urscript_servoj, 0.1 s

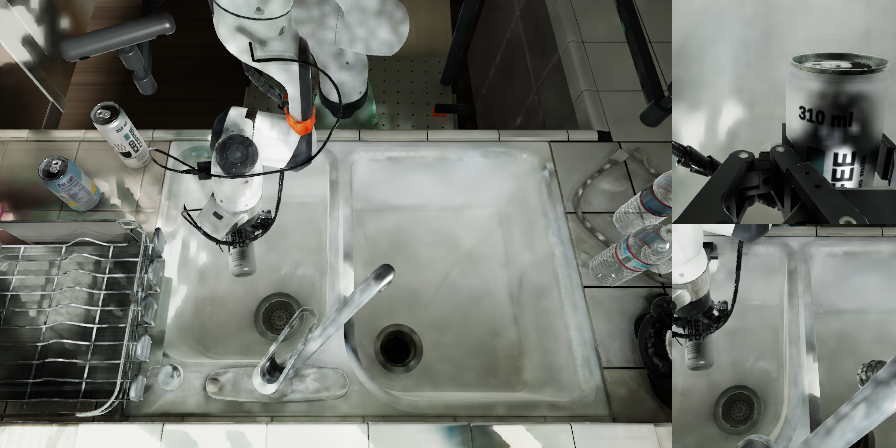R joints -15 6 -17 -157 -32 168 -14, 345 -220 -114, 0 -19 -98, -21 96 -19, 54. Camera 736 23 839, -41 -2 -91, -5 100 0
servoj([-0.2702, 0.1107, -0.3005, -2.7378, -0.5542, 2.9260, -0.2503])
rq_move(98)

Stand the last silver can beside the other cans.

servoj([-0.2661, 0.0901, -0.2988, -2.7393, -0.5386, 2.9041, -0.2738])
rq_move(101)
